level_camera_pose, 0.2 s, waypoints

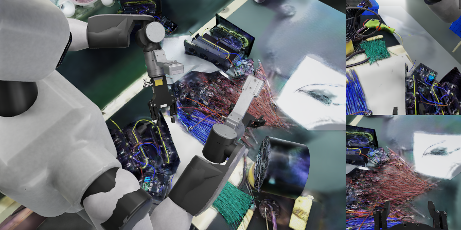R 228 807 468, 46 60 65, 83 -3 -56, 70. L -22 847 464, 17 63 -76, -90 -21 -38, 40. Camera 973, 0 87 49, 100 0 0
R557702367546560565583497444070 L494712366517563424410479462040

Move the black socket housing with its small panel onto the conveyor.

L496715362516563424409479464040
